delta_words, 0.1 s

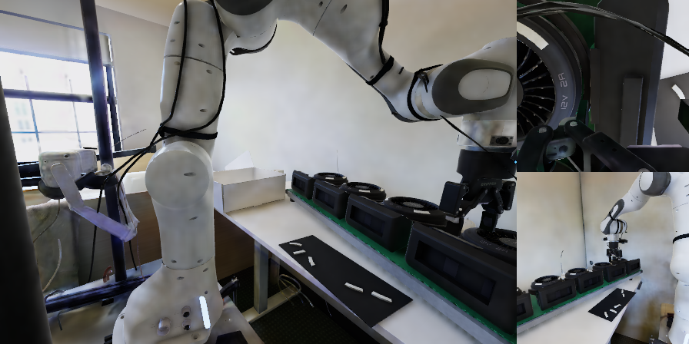R 428 195 387, 0 100 -1, -98 -1 -22, 86. Camera 381, 0 20 98, 100 -1 0

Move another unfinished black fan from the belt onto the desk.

R right 3 down 3 tipaway 0 open 1
